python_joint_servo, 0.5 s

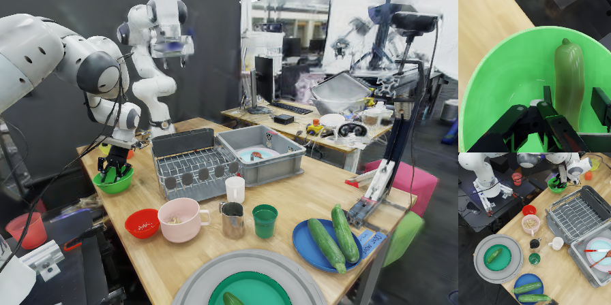R joints 21 61 37 -90 -18 105 4, 270 443 46, -55 -30 -78, -76 57 31, 46. Camera 241 -523 534, 50 75 -43, 82 -58 -5
arm.servo_j([0.374, 1.057, 0.643, -1.573, -0.322, 1.834, 0.071])
arm.gripper.move(0.046)

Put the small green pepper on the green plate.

arm.servo_j([0.367, 1.044, 0.639, -1.626, -0.329, 1.884, 0.087])
